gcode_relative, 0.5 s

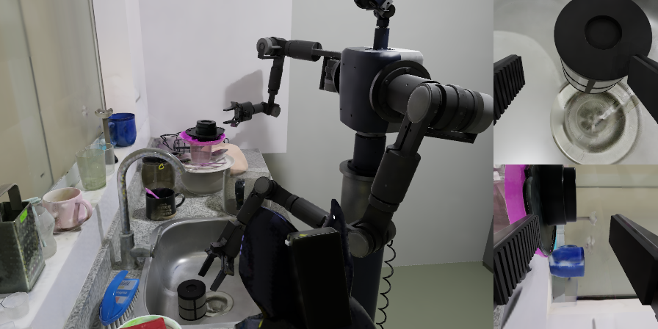R 460 -512 438, 61 79 5, -4 -4 100, 51. L 563 232 106, 53 26 -81, 43 -90 0, 72. Camera 545 1217 839, -10 -93 -34, -99 10 0

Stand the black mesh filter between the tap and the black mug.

T1 G91 G1 X0.0 Y0.0 Z0.0 A0.0 B0.0 C0.0 S52.2
T2 G91 G1 X-9.9 Y-11.7 Z-4.1 A0.5 B0.3 C-2.3 S74.3
